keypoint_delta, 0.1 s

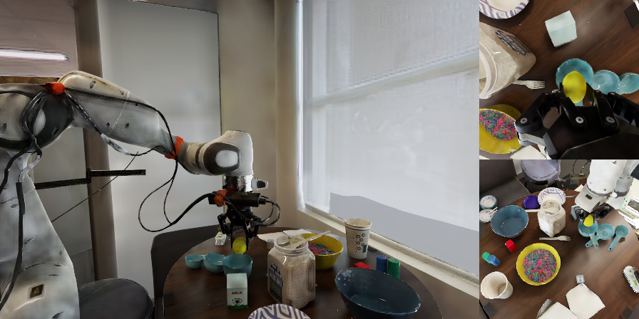R -4 313 692, 1 100 -4, -95 2 31, 44. Camera 416, 0 7 100, 100 2 0

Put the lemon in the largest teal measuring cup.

R493499493458501522536498499
